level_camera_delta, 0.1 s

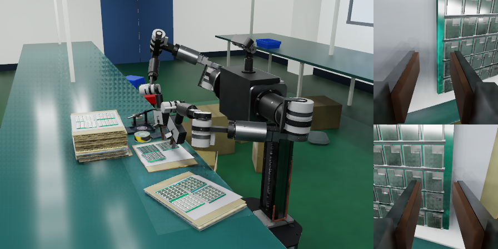R -133 841 2069, 12 97 -23, -44 26 86, 22. L -80 838 1964, -20 90 39, -42 -44 80, 23. Camera 882, 0 34 94, 100 0 0

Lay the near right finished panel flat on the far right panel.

R499508501501499500501 L500511501500499501499
